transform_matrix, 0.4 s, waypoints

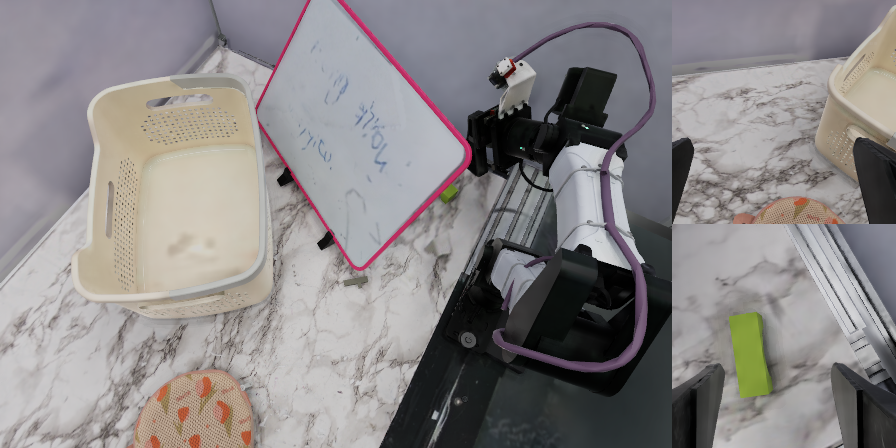R 134 -497 127, 73 -32 -61, -46 -88 -9, 63. L 311 184 381, 96 -28 -6, -27 -96 11, 92. Camera 136 -8 754, 19 -35 -92, -87 -49 1
right matrix: 0.508 -0.465 0.725 0.134 -0.347 -0.881 -0.322 -0.497 0.788 -0.088 -0.609 0.127; gripper: 0.063
left matrix: 0.084 -0.270 0.959 0.311 0.093 -0.956 -0.277 0.184 0.992 0.112 -0.056 0.381; gripper: 0.092

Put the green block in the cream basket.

right matrix: 0.612 -0.340 0.714 0.157 -0.231 -0.940 -0.250 -0.464 0.756 -0.012 -0.654 0.084
left matrix: 0.084 -0.270 0.959 0.311 0.093 -0.956 -0.277 0.184 0.992 0.112 -0.055 0.381
